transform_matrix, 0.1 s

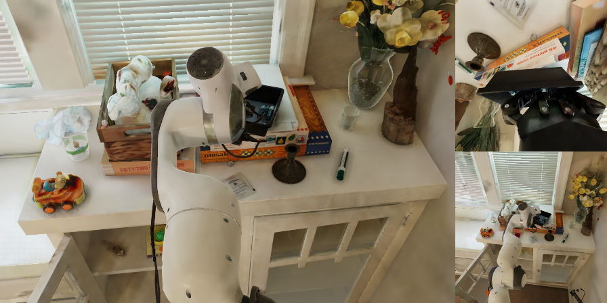R 822 -285 525, 48 -34 -81, 62 78 4, 20. Camera 84 -11 1170, 67 -23 -71, -33 -94 0
matrix: -0.619 0.624 0.478 0.822 0.524 0.781 -0.341 -0.285 -0.585 0.040 -0.810 0.525; gripper: 0.020

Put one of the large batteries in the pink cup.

matrix: -0.619 0.625 0.476 0.822 0.523 0.780 -0.344 -0.286 -0.586 0.036 -0.809 0.526; gripper: 0.021
